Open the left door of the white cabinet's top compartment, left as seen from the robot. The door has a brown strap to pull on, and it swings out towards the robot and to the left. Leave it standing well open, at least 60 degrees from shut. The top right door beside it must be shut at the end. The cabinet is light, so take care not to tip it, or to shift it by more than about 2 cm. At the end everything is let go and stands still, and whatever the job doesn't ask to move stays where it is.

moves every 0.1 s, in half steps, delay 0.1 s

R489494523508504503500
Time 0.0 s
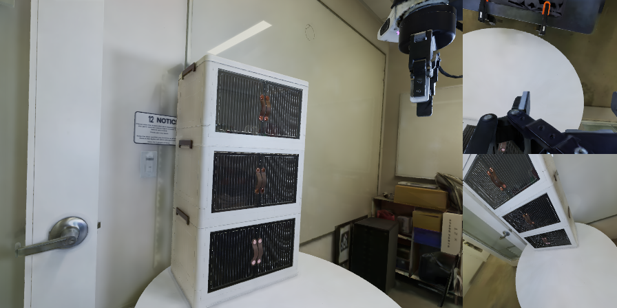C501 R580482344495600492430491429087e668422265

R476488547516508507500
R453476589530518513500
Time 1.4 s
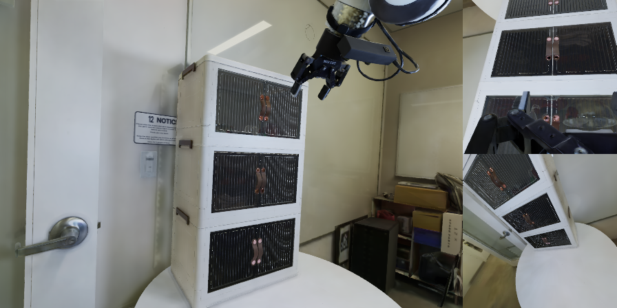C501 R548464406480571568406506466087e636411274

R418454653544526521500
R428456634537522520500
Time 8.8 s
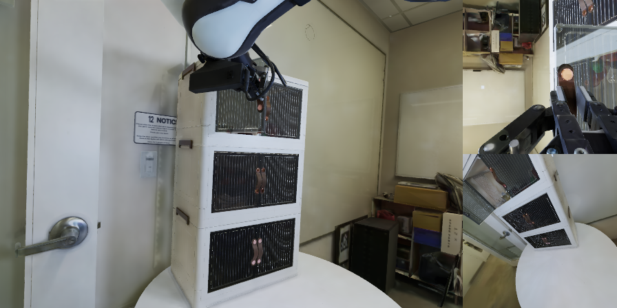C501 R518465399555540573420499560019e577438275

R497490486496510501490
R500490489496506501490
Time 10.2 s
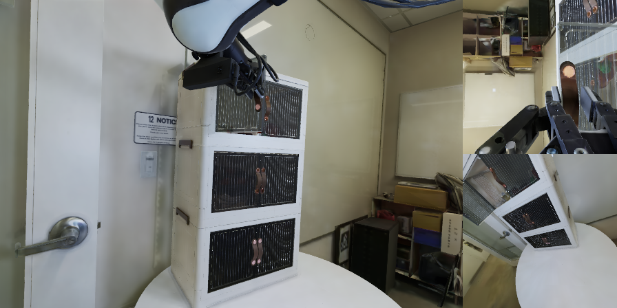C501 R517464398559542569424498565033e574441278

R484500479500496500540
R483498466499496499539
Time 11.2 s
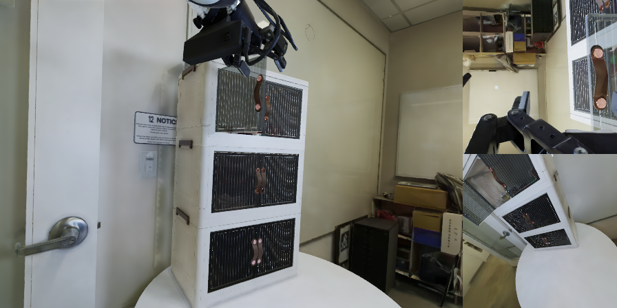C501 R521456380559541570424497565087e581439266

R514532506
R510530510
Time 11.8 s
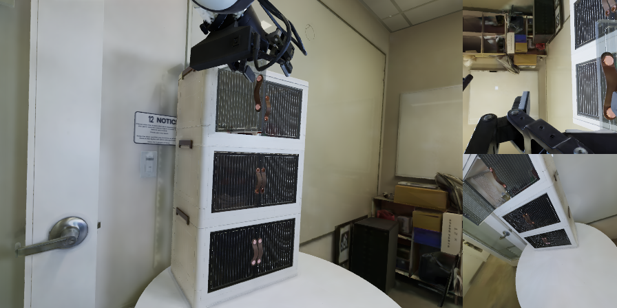C501 R523459380559542569424499565087e583438264

hold
hold
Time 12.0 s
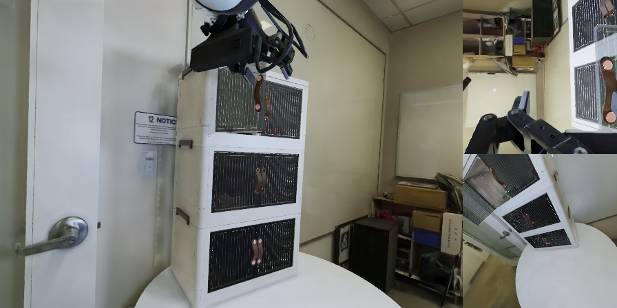C501 R523461380557543570423499564087e584437264

R500494503
R500494503
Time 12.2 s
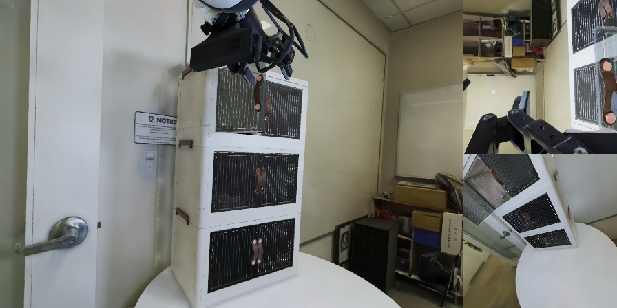C501 R523461380557544570423499564087e584437264

R500496503
hold
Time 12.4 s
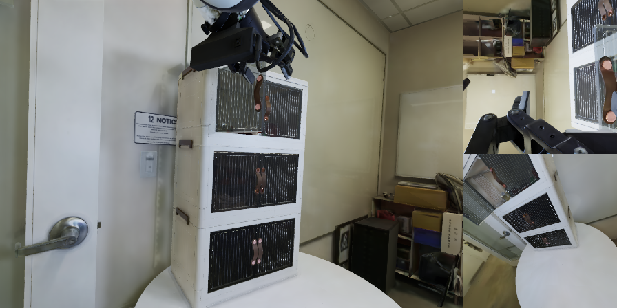C501 R523460380557543570423498564087e584437264

hold
hold
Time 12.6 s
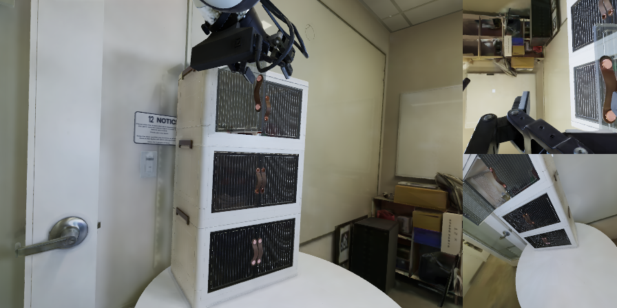C501 R523460380557543570423498564087e584437264

hold
hold
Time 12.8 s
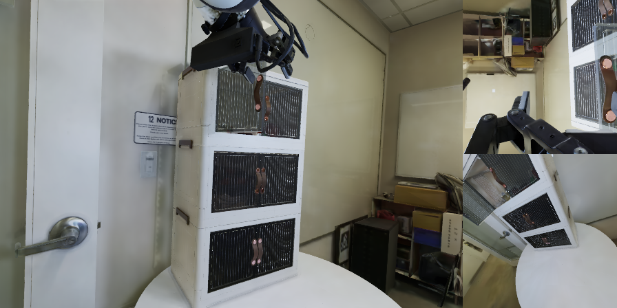C501 R523460380557543570423498564087e584437264

hold
hold
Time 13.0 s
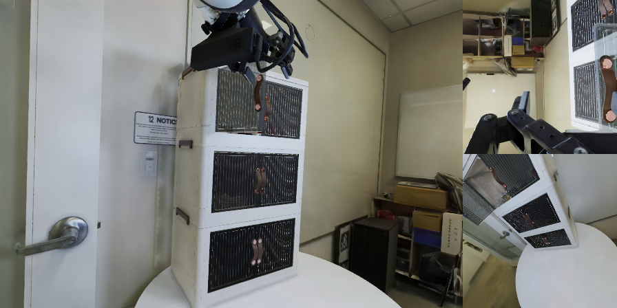C501 R523460380557543570423498564087e584437264

hold
hold
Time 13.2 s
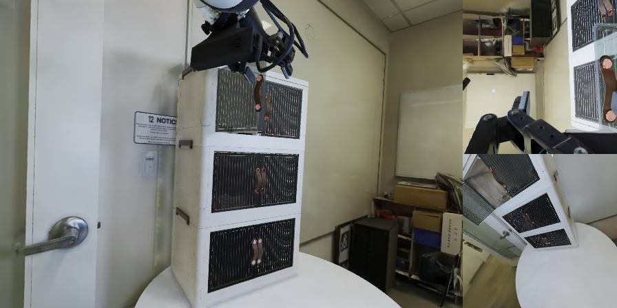C501 R523460380557543570423498564087e584437264

hold
hold
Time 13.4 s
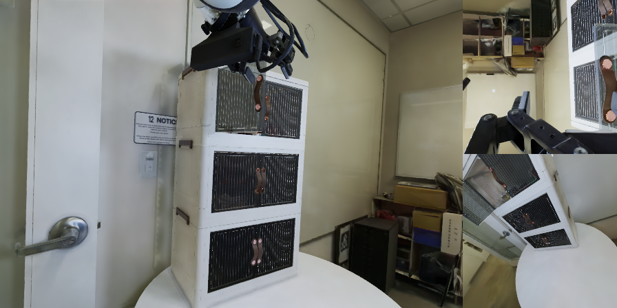C501 R523460380557543570423498564087e584437264

hold
hold
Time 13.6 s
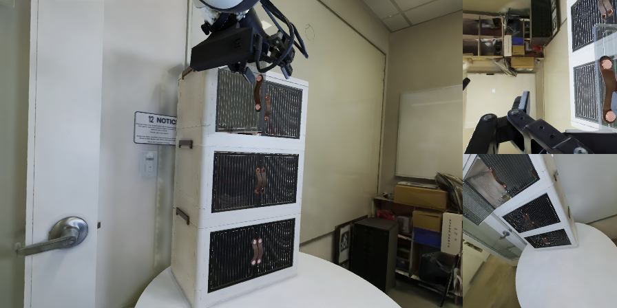C501 R523460380557543570423498564087e584437264

done
